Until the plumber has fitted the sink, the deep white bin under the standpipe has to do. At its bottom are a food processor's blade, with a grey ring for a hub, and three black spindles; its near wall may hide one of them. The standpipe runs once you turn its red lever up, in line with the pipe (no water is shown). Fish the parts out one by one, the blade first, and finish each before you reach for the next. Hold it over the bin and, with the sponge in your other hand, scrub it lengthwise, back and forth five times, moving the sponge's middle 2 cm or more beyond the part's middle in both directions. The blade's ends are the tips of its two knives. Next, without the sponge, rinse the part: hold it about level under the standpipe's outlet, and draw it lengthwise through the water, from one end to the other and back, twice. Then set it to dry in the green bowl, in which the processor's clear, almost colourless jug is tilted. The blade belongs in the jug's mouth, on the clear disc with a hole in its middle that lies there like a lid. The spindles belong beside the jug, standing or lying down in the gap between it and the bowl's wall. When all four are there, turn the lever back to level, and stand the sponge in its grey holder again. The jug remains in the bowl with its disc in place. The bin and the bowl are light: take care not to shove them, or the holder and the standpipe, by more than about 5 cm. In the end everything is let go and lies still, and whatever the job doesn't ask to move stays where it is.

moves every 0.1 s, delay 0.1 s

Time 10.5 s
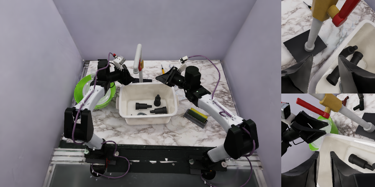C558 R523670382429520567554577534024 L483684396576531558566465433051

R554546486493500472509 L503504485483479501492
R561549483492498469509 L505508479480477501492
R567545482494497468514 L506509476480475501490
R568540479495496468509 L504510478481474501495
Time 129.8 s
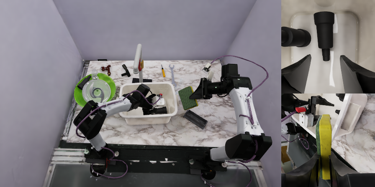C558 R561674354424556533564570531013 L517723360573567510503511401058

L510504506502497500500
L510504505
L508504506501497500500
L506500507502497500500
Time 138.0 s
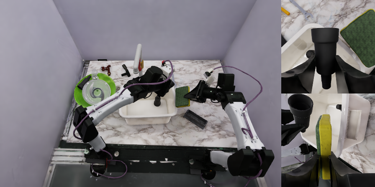C558 R555678357429547552559581506013 L530675369567552553567490426037

R489496528507528513490 L500482505503498497490
R489495529508528514490 L500483505503498497490
R490494530509528515490 L500489504502499498490
R492492530510529516490 L499496502
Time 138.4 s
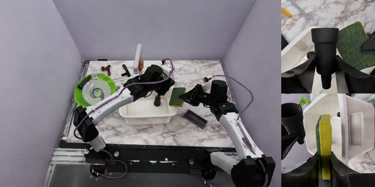C558 R550683359437542566550586493013 L530672370567550555568490427037

R493490529511529517490
R494491525511528516490
R496490522510525514490
R499488520510522512490
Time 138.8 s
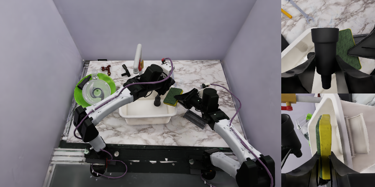C558 R545689362447535577538591484013 L530671370567549555568490427037

R503484518510518509490
R502481515510513507490
R500480511509510505490
R496481508508507504490
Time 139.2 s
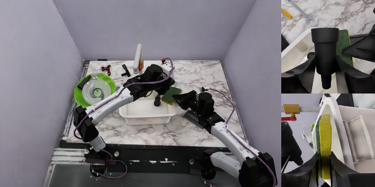C558 R544689364454531584530594482013 L530671370567549555568490427037

R494484505506505503490
R495486504506505502490
R496486505506505502490
R499486506506505502490
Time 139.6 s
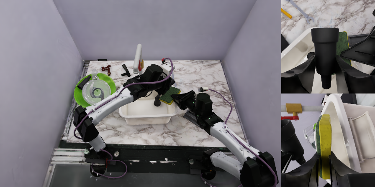C558 R541689364455530584528594482013 L530671370567549555568490427037

R501486507506505502490
R502486508506505502490
R502486507506505501490
R502486507506505501490
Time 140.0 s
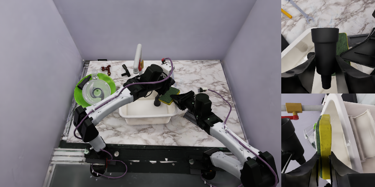C558 R541689363455530584528594482013 L530671370567549555568490427037

R502486507506504501490
R501486507506504502490
R501487506505503502490
R500490504504502501490
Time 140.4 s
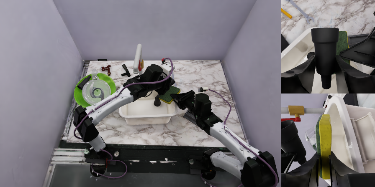C558 R541687365457527586527595484013 L530671370567549555568490427037

R500494502
R500496501
R500498500
hold
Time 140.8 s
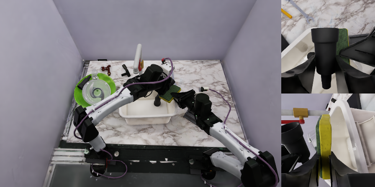C558 R541685365459525588526595486013 L530671370567549555568490427037

hold
R499498500
R499498499
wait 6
R500502499
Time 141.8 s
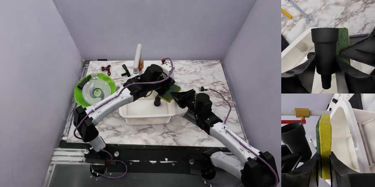C558 R541685365459524588526596486013 L530671370567549555568490427037

R500502499
R497493496499499500490
R494482494498498500490
R485476488
R479475483
R473490476
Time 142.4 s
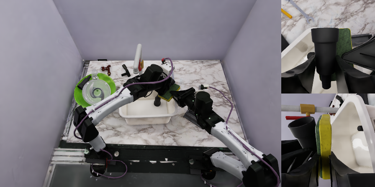C558 R538679363457524587527595487013 L530671370567549555568490427037

R468493472
R477490481501502504490
R501486503503504505490
R523483524503505505490
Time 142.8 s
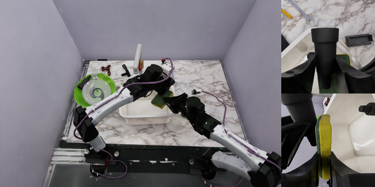C558 R528680354454530584531594484013 L530671370567549555568490427037

R523483525504504504490
R527482529504503504490
R523484528505499502490
R528485533505498501490 L500502500
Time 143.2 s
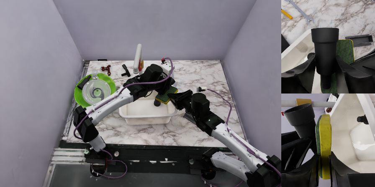C558 R536678360457529586527594481013 L531671371567549556568490427037

R525485530505500501490 L499503499
R521481528506498501490 L499502499
R520478528506497501490 L499502499
R515481524506497501490 L499502499
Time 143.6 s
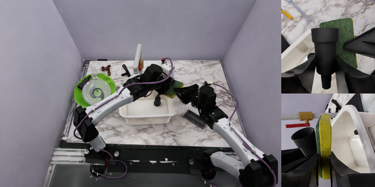C558 R545677369457530585527594481013 L531671371567548556568490427037

R502487508506499501490 L499503499
R483492488506499502490 L499503499
R480493485506498502490
R475496477505498503490
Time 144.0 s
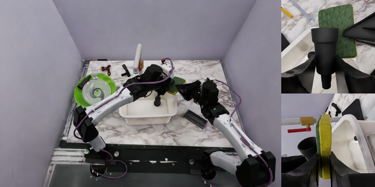C558 R546677370460530587529594481013 L530672370566550556568490428037

R470496473504498504490 L503499501
R463498467503497505490 L503499502
R469496473503497506490 L503499502
R473495477503500507490 L503499502
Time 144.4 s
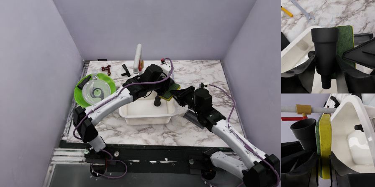C558 R538678363458531586532593483013 L529671370566550556568490428037

R473494478503502507490 L503499502
R476495481503501507490 L503499501
R495492498503500507490 L503499502
R518488519504502507490 L503500501
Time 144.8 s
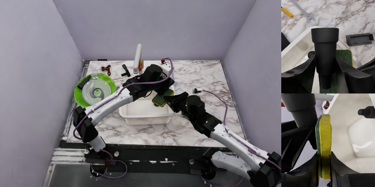C558 R529679355457531585532593482013 L530671370566550556568490428037

R520489521504501506490 L502501501
R525489526505501505490 L500504500
R523488527505498503490 L499506499
R528488533505498502490 L498506499
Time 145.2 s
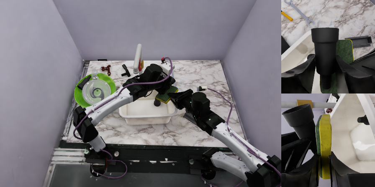C558 R536678360458530586528594481013 L531670371568547556568490427037

R523487529506499501490 L498506499
R519483528506497501490 L497504499
R519479528507496501490 L497503499
R514481523506496501490 L497502499
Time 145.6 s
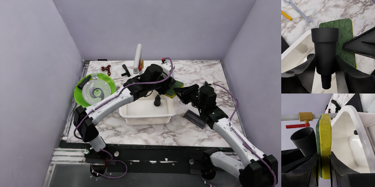C558 R545677369457530585527594480013 L531670371568548556568490427037

R502487507506499501490 L497503499
R483491487507499501490 L497503499
R480493485506498501490 L498501499
R474496477505498503490 L500498500
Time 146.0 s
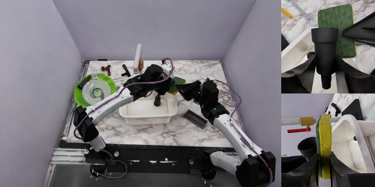C558 R546677370461531587529593480013 L530672370566551555568490427037

R468494473505497504490 L502496501
R461495466505496505490 L502495502
R468493473504497507490 L502495502502500497490
R472491477504500508490 L502495502502500497490
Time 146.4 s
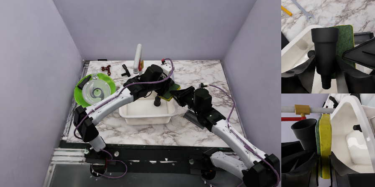C558 R537679361458531585533593482013 L530673370566551555568490428037

R472491478504501508490 L502495502
R475493481504500507490 L502496501
R494490498504500508490 L501498500
R517486519504501508490
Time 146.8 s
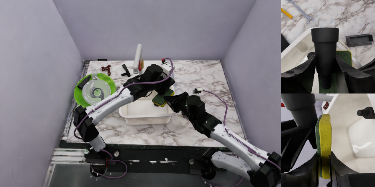C558 R530679355458531585532593482013 L531671371567549556568490427037

R520488521504501507490
R524486526505501505490 L497501498
R523485527506499504490 L496503497498500502490
R527485533506498503490 L496503497498500502490
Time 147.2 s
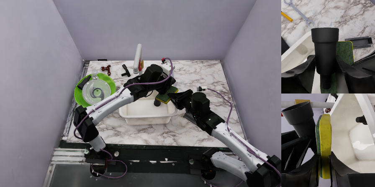C558 R537679361457531585528594480013 L531671371568547557568490427037

R523485530506499502490 L496503497498500502490
R520480529507497501490 L496502497
R519477529507496501490 L497501498
R515478524507497501490 L498499498
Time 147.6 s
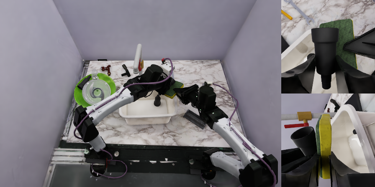C558 R545678369457531585528594480013 L531671371567548556568490427037

R502485508507500502490
R483491488507499502490 L499503499
R480494485506498502490 L501501501
R475496478506498503490 L503497502
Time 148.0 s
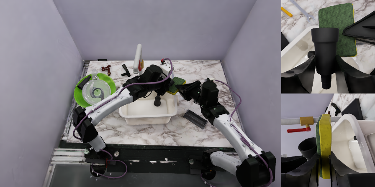C558 R546677371460531586529594480013 L529672370566550555568490427037

R471495475505498504490 L505497503
R463497468504498505490 L505497504
R470495475504498506490 L505497504
R473494477503501507490 L505497503
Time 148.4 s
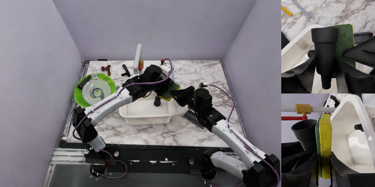C558 R538678362458531585532593482013 L529672370566551555568490427037

R474493478503502507490 L505497503
R477494482503501507490 L505498503
R496491499504500507490 L504499503
R518488519504502507490 L503500502
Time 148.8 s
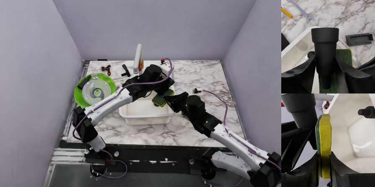C558 R530679355457531585532593482013 L530671370567549556568490427037

R519489521504501506490 L502501501
R524488526505501505490 L499502499
R524486528506499504490 L496504497498499503490
R529486534506499503490 L496503497498499503490
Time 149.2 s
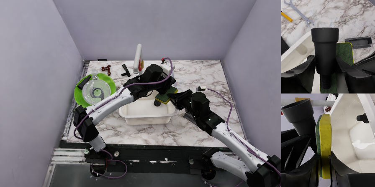C558 R536678360457531585528594480013 L531670371568547556568489427037

R523485530507499502490 L496503497498499503490
R519481528507497501490 L497502498
R519478529507496501490 L497501499
R515479524507497501490 L498500500
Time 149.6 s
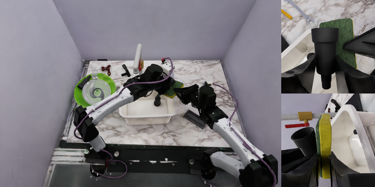C558 R545678368458530586527594480013 L531671371567549556568489427037

R502486508506499501490 L498501499
R482492487507499501490 L498503499
R480494485506498501490
R475496477505498502490 L501499501
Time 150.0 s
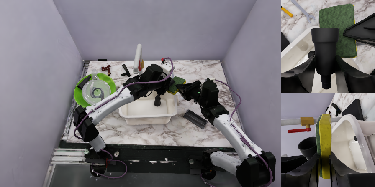C558 R546677370460530587529594481013 L529672371565551556569490428037

R470495474505497504490 L503497501
R462497467504497505490 L503496501
R467495472503497506490 L502497501
R472493476503500507490 L502497501
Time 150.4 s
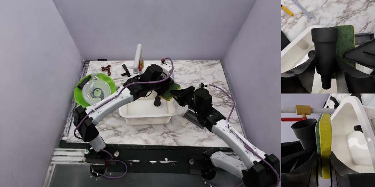C558 R536679361458531585533593482013 L529672371565551556569490428037

R474493478504501507490 L502497501
R477494481503500507490 L502498501
R495491498503500507490
R517488519504502507490
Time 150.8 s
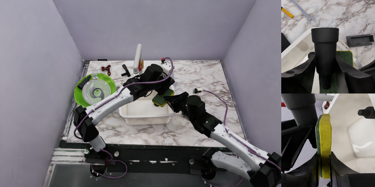C558 R530679355457530585532593483013 L530671371566549557569490428037

R520489521504502506490
R525488527504501505490 L498504499
R523488527505499503490 L497506498
R527488533505498502490 L497505497
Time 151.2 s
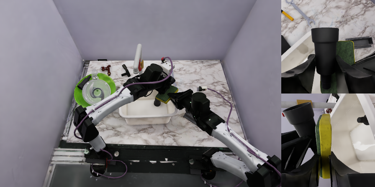C558 R536678360458530586528594481013 L531670372567547557569490428037

R523486529506499501490 L498504497
R520483528506497501490 L497503498
R520479528506496501490 L497503498
R515481524506497501490 L498502498
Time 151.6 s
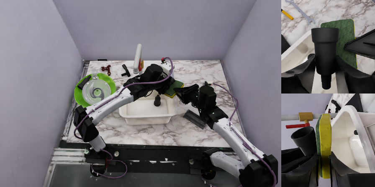C558 R545677368458530586527594480013 L531671371567548557569490428037

R501487508506499501490 L498502498
R482492487507498501490 L498502498
R480493485507498501490
R475495477506498503490 L501497501
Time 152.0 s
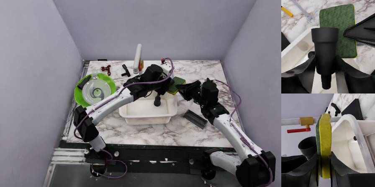C558 R547677371460531586529594480013 L530672371565551556569490428037

R470495474505498504490 L503496502
R463497468504497505490 L503496502
R469495474503498506490 L504496502
R473493477503500507490 L503497502
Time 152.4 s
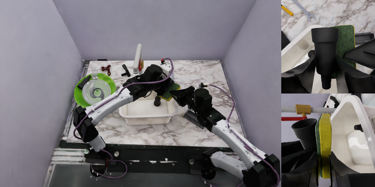C558 R538678363459531586532593482013 L529672370565551556569490428037

R473493477504501507490 L503496502
R476494481503500507490 L503497502
R495491498504500507490 L503497502
R517487520504502507490 L502498502
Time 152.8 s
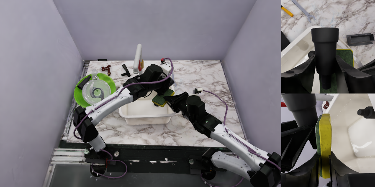C558 R530679355458531585533593483013 L529672371566550556569490428037

R519488521504501506490
R524488526504501505490 L500502500
R520488524505499503490 L499504499
R520489526505498502490 L498504499
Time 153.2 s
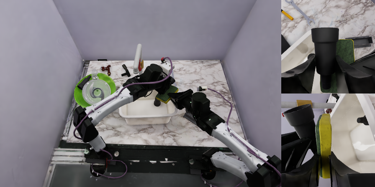C558 R536678360458530586528594481013 L530670371567548557568490428037

R520488526505498501490 L498504499
R513488521505497501490 L498504499
R510488517506497501490 L499504499
R508489515506498501490 L498504499
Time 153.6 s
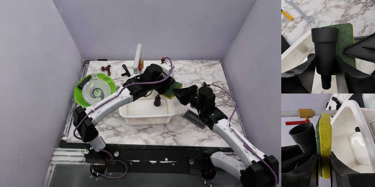C558 R543677367457530585526594480013 L530670371567548557568490428037

R509490515506499500490 L498504500
R509489516506500500490 L498502500
R509489516506500500490
R509488516506501500490
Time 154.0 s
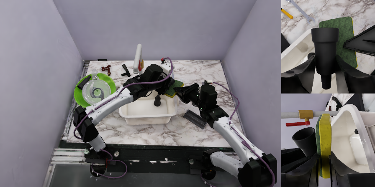C558 R545677369456530585527594481013 L530671371567549556569490428037

R510488516506501501490
R508488514506501501490
R506489512506501501490
R504490510506500500490
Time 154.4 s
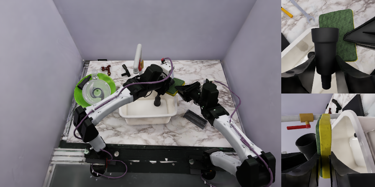C558 R547677370457530585527594481013 L530672371566550556569490428037

R503490509506500500490
R504490509506501500490 L501498501
R504491508506501500490
R503491508505501501490
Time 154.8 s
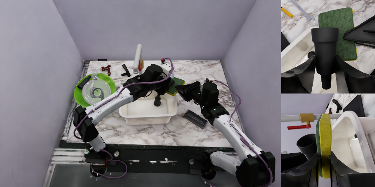C558 R547677371456529585527595482013 L530672371566550556569490428037

R502491506504501501490
R501492504503501501490
R501493502503501501490
R501494501
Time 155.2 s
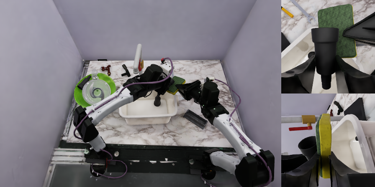C558 R547676372456527586527595484013 L530671371566550556569490428037

R500494501
R500496500
R500497500
R500497500
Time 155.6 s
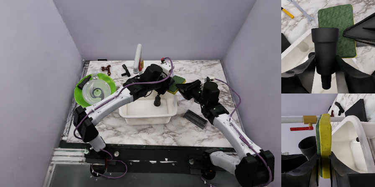C558 R547675373457526586527595485013 L530671371566549557569490428037

R500497500 L501501499
R500497499 L501502499
R500498499 L501502499
R500498499 L500502499
R500498499
R499498499 L500502499
R499498499 L500502499
R499498499 L500502499
L500502499
L500502498
L500502498
R503508499500499500490 L500502498
R506518498501497500490 L500502499
R515524489499498499490 L500503499
R524530479496500497490 L499503499
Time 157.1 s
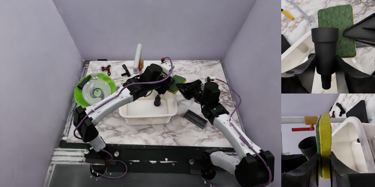C558 R548675373456524587526596487013 L530670371567548557568490428037

R524532475494500496490 L498502500
R524530468492500495490 L490504507505496506490
R523532464490499494490 L483507513509494512490
R520534465489499494490 L481507515511494514490
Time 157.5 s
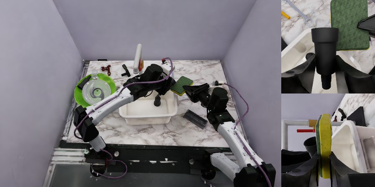C558 R558671367461516591523597493013 L530672371566551555568491427037

R522539464487501493490 L480506518514493516490
R522548465484502492490 L479503521516493517490
R517555473481501492490 L483499518515494513490
R509558482480499493490 L483499518516494515490
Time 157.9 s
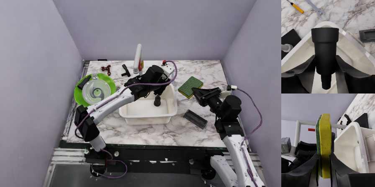C558 R566664358466508594524597500013 L525676374557555561570506429037

R500562492479496494490 L482499519517494516490
R498564497478496494490 L479500521518493519490
R497563498478496495490 L477501522519493521490
R498559498480497495490 L476500523519492522490
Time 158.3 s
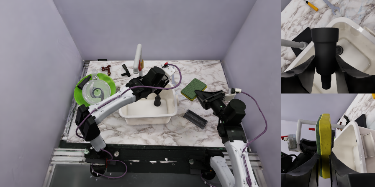C558 R567664355467509594525597500013 L520678378544556570570528434037

R498558498480497495490 L476498523519492523490
R499552497482498495490 L477496523520492522490
R499538496486498496490 L477495523520491522490
R499522495491499498490 L478493523520491522490
